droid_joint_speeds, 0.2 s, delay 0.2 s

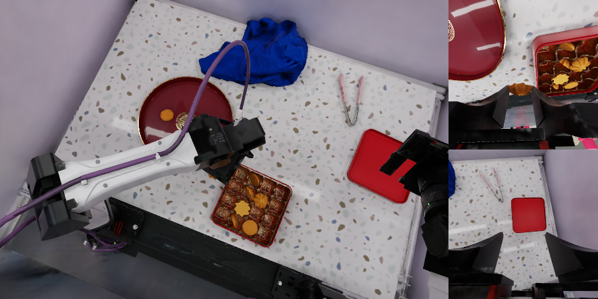R joints -1 76 77 -40 13 0, 362 -348 262, 75 -24 -61, -19 -97 15, 89. L joints -47 105 89 -68 -2 -33, 224 52 115, 9 -4 -100, -23 -97 2, 45. Camera 153 0 757, 20 8 -98, 35 -94 0

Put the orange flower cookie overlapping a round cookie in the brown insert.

[0.00, 0.00, 0.00, 0.00, 0.00, 0.00, 0.00, -0.48, 0.57, 0.81, -0.29, -0.05, -0.59, 1.00]
